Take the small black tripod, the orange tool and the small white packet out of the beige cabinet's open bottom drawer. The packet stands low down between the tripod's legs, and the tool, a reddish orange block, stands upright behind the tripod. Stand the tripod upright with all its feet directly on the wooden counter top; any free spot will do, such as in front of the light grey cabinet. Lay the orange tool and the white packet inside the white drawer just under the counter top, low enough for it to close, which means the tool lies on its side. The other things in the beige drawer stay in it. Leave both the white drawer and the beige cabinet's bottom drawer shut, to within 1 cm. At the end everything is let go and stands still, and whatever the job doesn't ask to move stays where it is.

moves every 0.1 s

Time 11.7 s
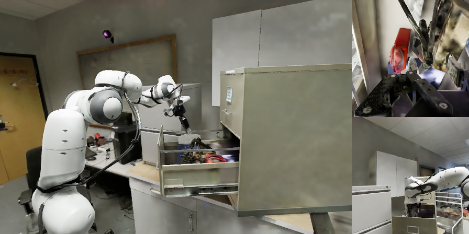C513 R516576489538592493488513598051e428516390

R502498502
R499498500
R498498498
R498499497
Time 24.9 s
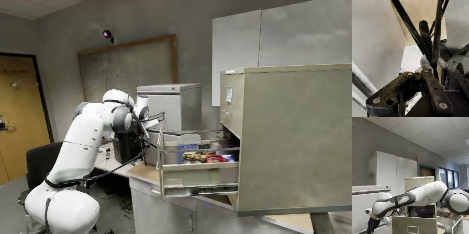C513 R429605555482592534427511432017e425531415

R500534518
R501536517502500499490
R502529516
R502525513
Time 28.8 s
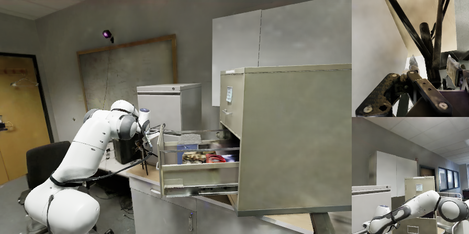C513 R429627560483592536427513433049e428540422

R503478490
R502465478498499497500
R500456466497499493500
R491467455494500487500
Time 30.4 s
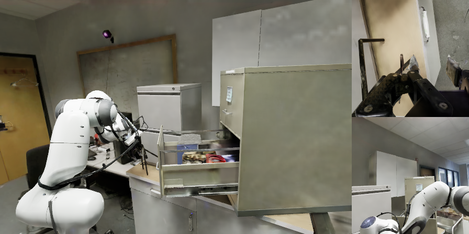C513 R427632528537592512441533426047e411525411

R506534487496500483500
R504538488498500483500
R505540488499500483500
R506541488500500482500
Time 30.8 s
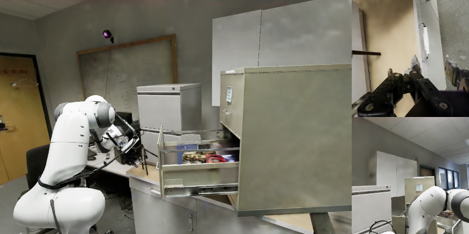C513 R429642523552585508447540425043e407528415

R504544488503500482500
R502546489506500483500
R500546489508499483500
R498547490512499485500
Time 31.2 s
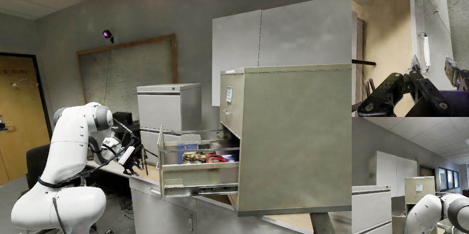C513 R430657517568572511456553428043e401533420

R497547492515499486500
R496540495515498489500
R495542497517498490500
R494544498520497491500
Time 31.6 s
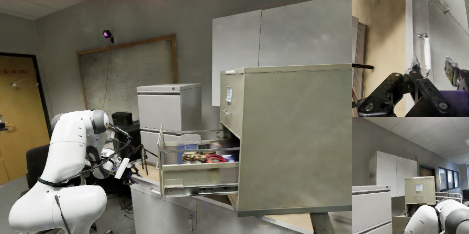C513 R430669514577560521464569437043e395540424

R494536500516497493500
R494539499517497493500
R494541499518497492500
R496532501516497492500
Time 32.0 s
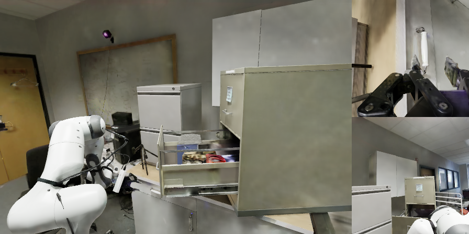C513 R429679512580552530469579448043e390546428

R505531505512497493500
R513526512509498494500
R518523518508498495500
R519520520507498496500
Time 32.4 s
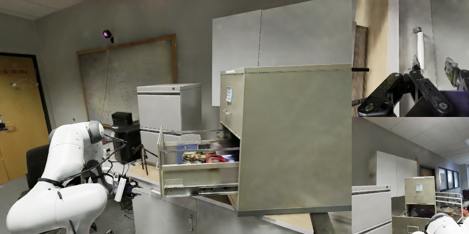C513 R432687511583543536474586456043e386555431

R513517517505498497500
R510514516503498498500
R508512515502498499500
R508510514
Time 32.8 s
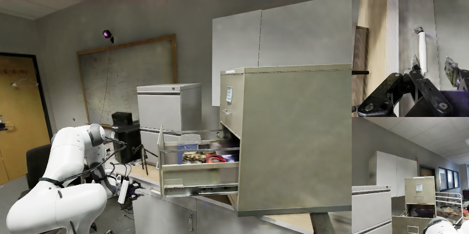C513 R436690514584541537475588459043e386559433

R509510513
R508511512
R507511512
R507512512
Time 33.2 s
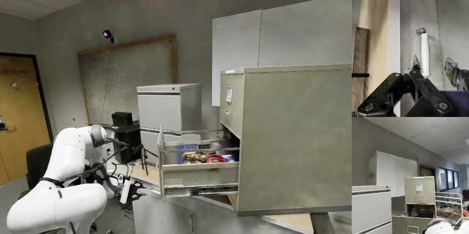C513 R439691515584540537476588460043e387560434

R504511511
R502510510
R500510509500497501500
R498509508500497501500
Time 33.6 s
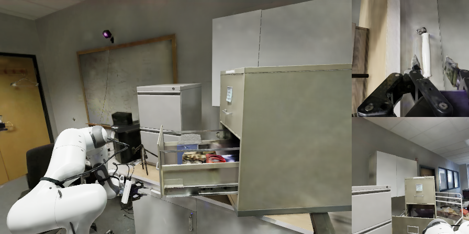C513 R440692516584540537476588459043e387562435

R499508507
R499505504
R499503503
hold
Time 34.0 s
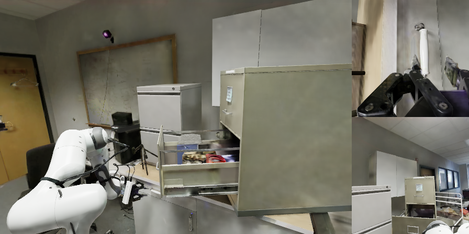C513 R440694518583540539476588459043e387564435

hold
R499498499
R499498499
R499498499
R499498499
R500498498
R500499498
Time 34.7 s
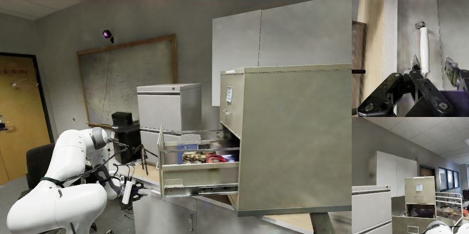C513 R440694518583540539477588459043e387564435

R501499498
R501499498
R509503501
R517507505
R525511509
R530516512
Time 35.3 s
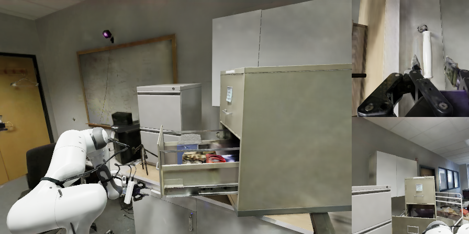C513 R444694518583539539477588459043e388565436

R533520516
R534522518
R530522519
R527520519
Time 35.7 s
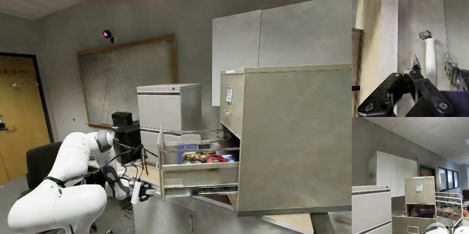C513 R454698521583540539477588459043e393570438

R521518517
R517516516
R511512512
R506509510
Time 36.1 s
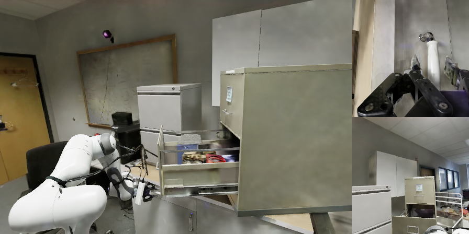C513 R459701524583539539477589460043e395574439

R502507508499500500460
R501505506499500500460
R501505505498500500460
R502505504498500500470
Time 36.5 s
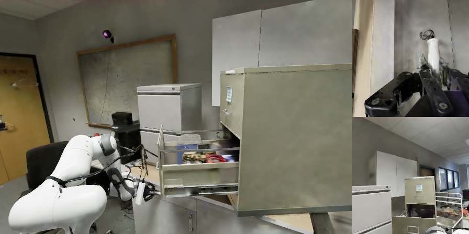C513 R459701525583539539477589460021e396575440

R502505503498500500480
R502502504499501500489
R502500504499501500488
R502500504499501500488
R502500504
R502500504
R502500504
R502500504
R499500498
R495500492
R489500482
R484500472
R476500459496501501490
R470500446494501503490
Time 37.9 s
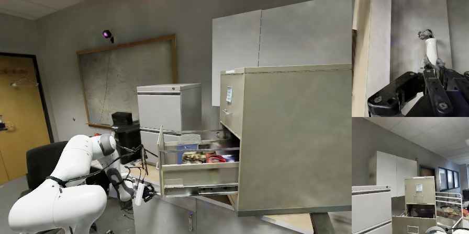C513 R457702523583540539477588459012e395574439

R469500446493501504490
R466501441490501506490
R465501438488501507490
R464501436486501509490
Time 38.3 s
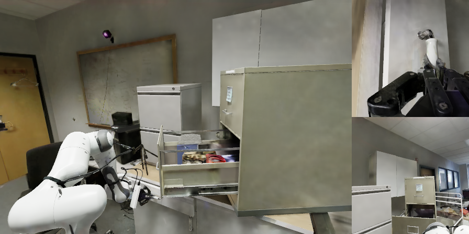C513 R451702513582544536475585454012e393567437

R462501433484501510490
R461501431482501511490
R461501431482501511490
R461501430482501511490
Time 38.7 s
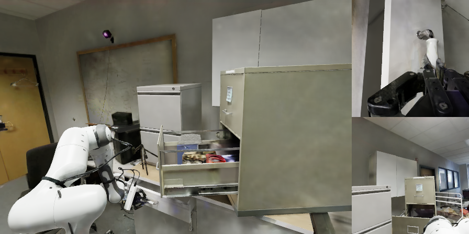C513 R445702502579552532470578446013e392560435

R460502430481501512490
R461502432481501512490
R461502432481501512490
R461502431481501512490
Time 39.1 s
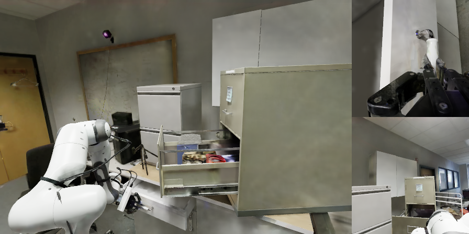C513 R437702488575562523464567435013e393552432

R462502433482501512490
R469502445486501510490
R471502449488501509490
R474502453489501508490
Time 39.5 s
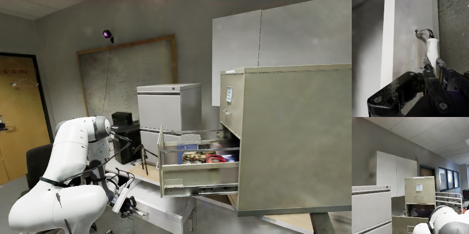C513 R431702477571569516461557428012e395547429

R475502455489501508490
R476502458490501507490
R479502463491502506490
R481502466493502506490
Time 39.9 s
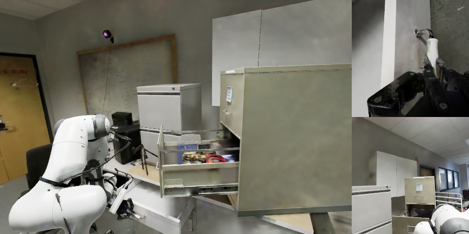C513 R428702472569571513459553426012e395545428

R482502468494501505490
R483502469495501505490
R482502469495501505490
R482502469496502504490
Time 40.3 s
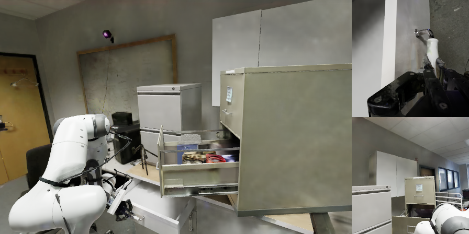C513 R426702469568572511459551424012e395544427

R482502469496502504490
R484502471496502504490
R485502473497502504490
R486502475497502503490
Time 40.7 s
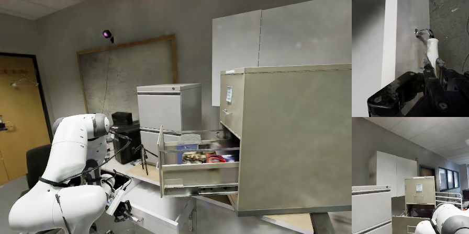C513 R425702467568573511459550424012e395543427

R487502477497502503490
R488502478497502503490
R488502478497502503490
R488502478497502503490
R488502478497502503490
R488502478497502503490
R490501482498502503514
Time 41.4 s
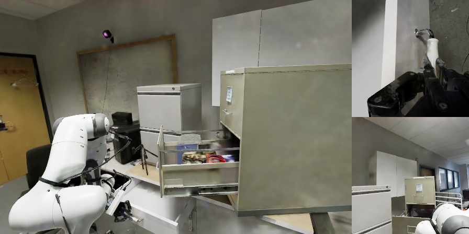C513 R425702467568573511459550424012e395543427

R492500486499501502500
R494499490499501501516
R500496496500500499508
R493487494
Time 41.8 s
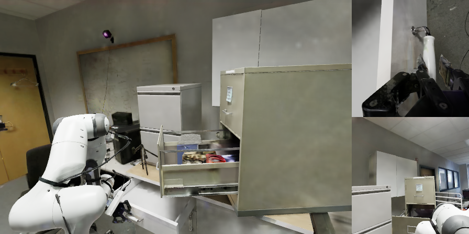C513 R423703467567574511458549423028e395543426

R484477492
R479456489
R477436484
R487417485500502497500
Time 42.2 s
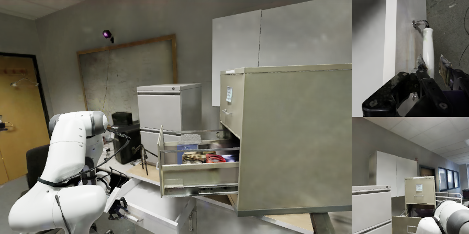C513 R417696468566574512458549424028e394538422

R495430484500502497500
R503425486499502498500
R511426495499509498500
R515423506499516497500
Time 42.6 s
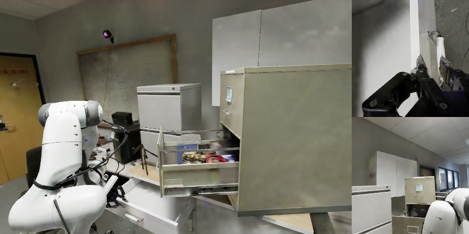C513 R416676470567573510455551426028e396526411

R516421518500522498500
R516423525500524498500
R515426528501526499500
R514429527501526499500
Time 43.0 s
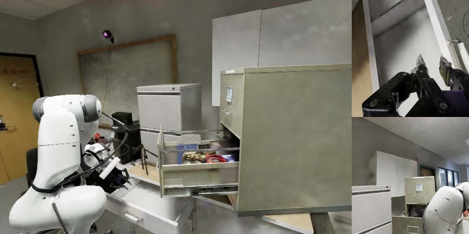C513 R422653480569572496440554441028e399520403

R515430524501527500500
R515430521502527501500
R516429517503527502514
R518428513504526502514
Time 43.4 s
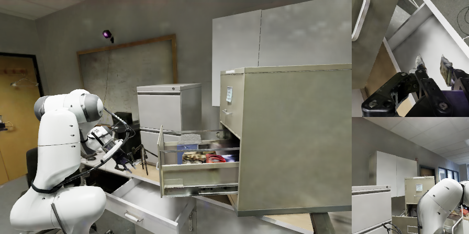C513 R428632490567572482428557462035e401519402

R519427508505526503523
R520427504505526504513
R521427501506526504522
R522427499507526504515
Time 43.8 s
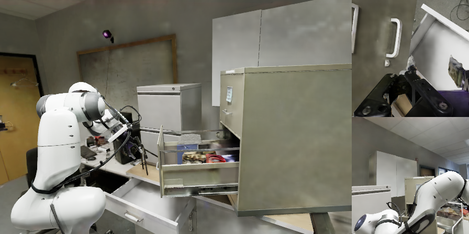C513 R437609494560575472420558486056e404518401

R524429496509526504520
R525431494510527504513
R527434491511527504506
R528436490512527504500
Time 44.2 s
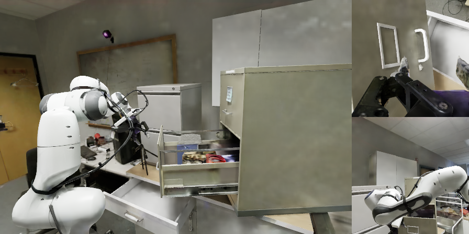C513 R448587495551580468419557512072e407517399

R530440488513527504500
R531443486513527504500
R533449485514527504500
R535453484514527505500
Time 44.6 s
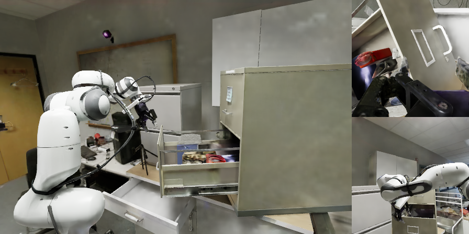C513 R462569492542586470424551541072e411516397

R533464484513525504500
R531473485512523504500
R525482487510520504500
R525490487509519504500
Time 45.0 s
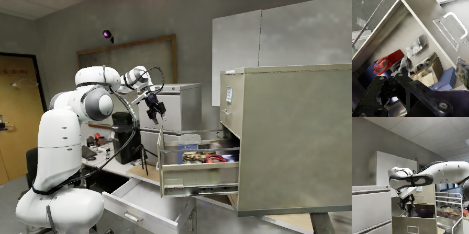C513 R476559489535590473435544562072e416516396

R527494488510518504500
R528497489510517503500
R531501490511517503500
R532504491511517503500
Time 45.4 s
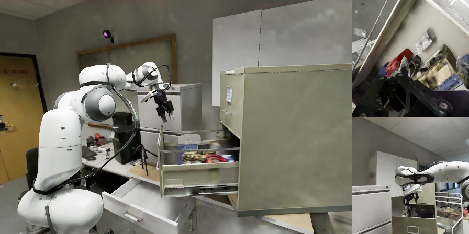C513 R487557485531592476444538574072e419516395

R533506491511517503500
R520506494508513503500
R521509495508512503500
R523512496509513503500
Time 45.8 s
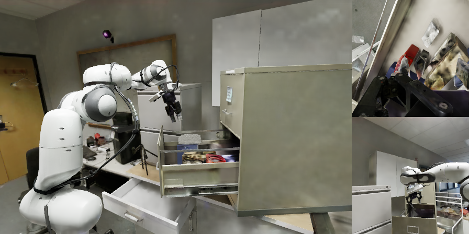C513 R500557481528594481456530585072e422516393

R530515496510515503500
R524515496508512503500
R525518495508512503500
R526520496509513503500
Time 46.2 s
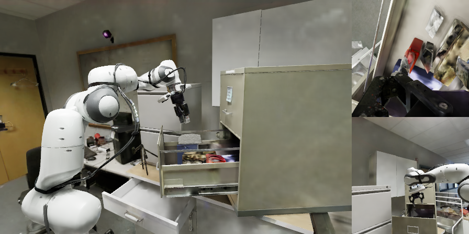C513 R511559479526595485466523591072e425516393

R529523495510514503500
R522521495508512503500
R523523495508512503500
R524525496508512503500
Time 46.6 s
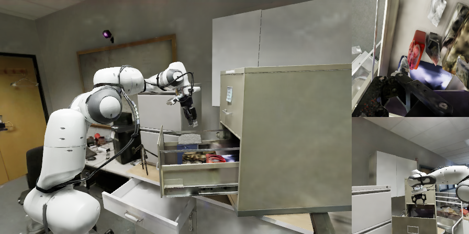C513 R522563476525596490477516596072e428517393

R527528496509513503500
R521525496507511503500
R522527496507511503500
R523528497508512502500
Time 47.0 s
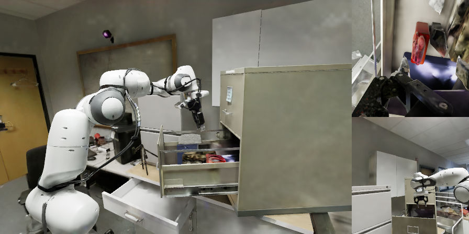C513 R533568474525597493487510599072e432519394

R527530497509513502500
R520526497508510503500
R516532498506508503500
R511535501505507503500
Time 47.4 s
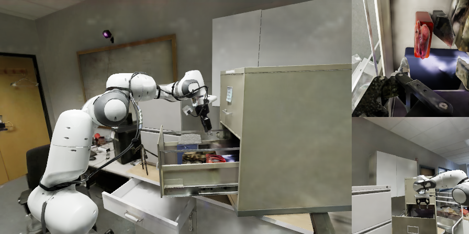C513 R542574471525597497495505600072e435520394

R507537502505506503500
R504535503504505503500
R500528502503504503500
R497524502503503503500
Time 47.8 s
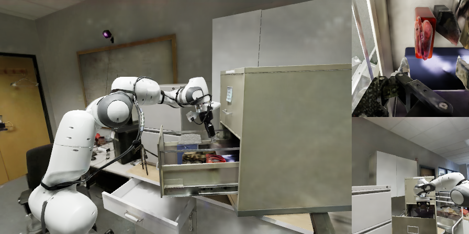C513 R547582471525597498499503600072e437522396

R494521503503503503500
R493520503503502503500
R492519503503502503500
R492519503502502503500
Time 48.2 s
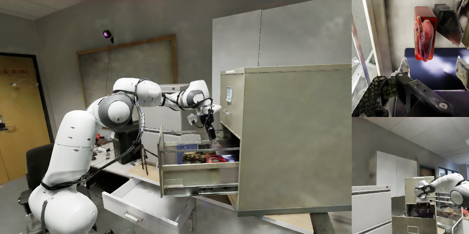C513 R548587471525597498499502600072e438522396

R492518503502502503500
R492518503502502503500
R492516503502502503500
R491513502502502503500
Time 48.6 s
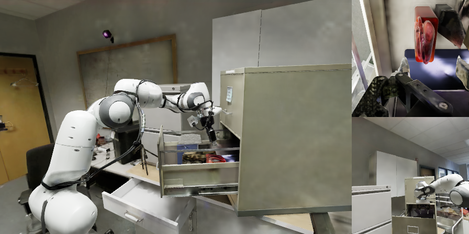C513 R548589471525597498499503600072e438523397

R491511502503502503500
R490509502503502503500
R490508502503502504500
R489508502502502504500
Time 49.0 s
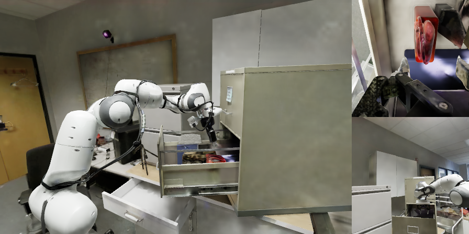C513 R548590471525597498499502600072e438523397

R489508502502502503500
R491507501501502503500
R492504501
R494501502
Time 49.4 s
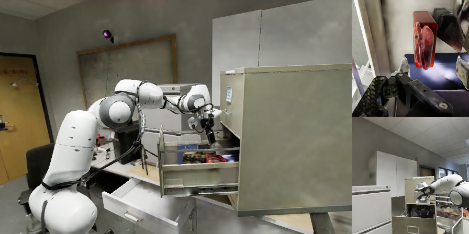C513 R547592472522597499501501600072e438523397

R495499501
R496498500
R497498499
R498498498
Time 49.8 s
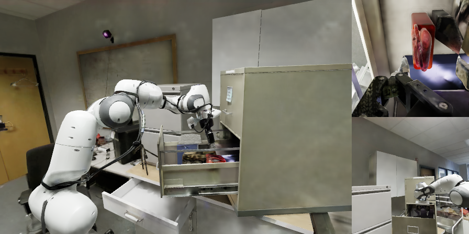C513 R546592472522598499501500600072e438523397

R499499498
R499499498
hold
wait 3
R505511500500498500500
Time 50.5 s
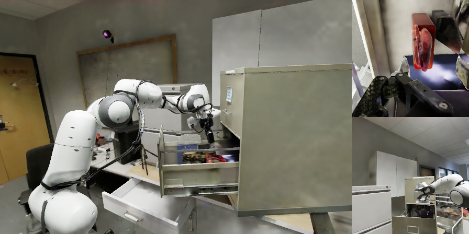C513 R546592472522598500501500600072e438522397

R509522500500497500500
R513535501500496500500
R518543503501496499500
R520546504501496499500
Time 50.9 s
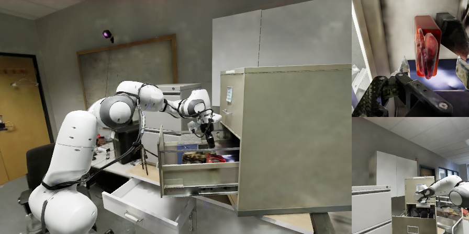C513 R547600471521598499501501600072e439523397

R520545505501497499500
R518538506501497499500
R516531507502497499500
R513520507502496499500
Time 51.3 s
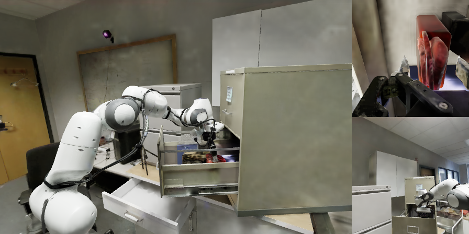C513 R549611471521598498501502600072e441526400

R511511506502496499500
R510505506502497499460
R509503506502497499460
R509503506502497499460
